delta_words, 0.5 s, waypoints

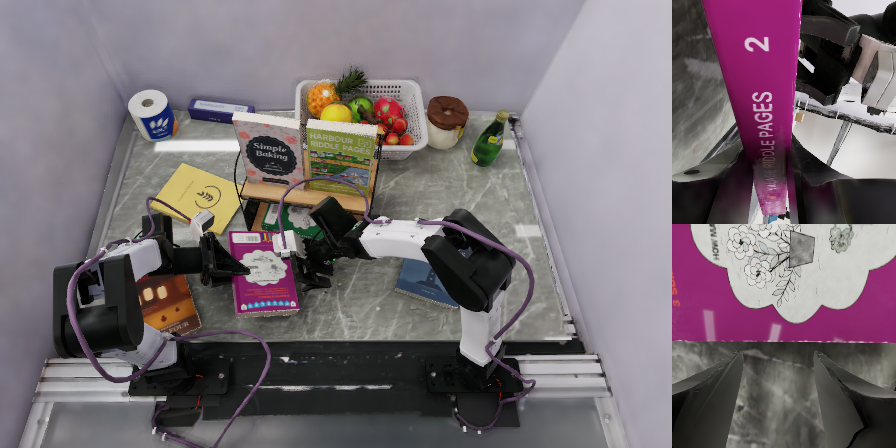R -63 927 404, -73 66 -18, -24 0 97, 59. L -187 867 387, 91 34 23, 33 -94 10, 24. Camera 969, 2 86 51, 100 -2 0

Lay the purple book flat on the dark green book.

R right 2 down 4 away 1 cw 1 tipright 1 open 1 L left 5 up 10 away 5 tipaway 2 tipright 1 close 24
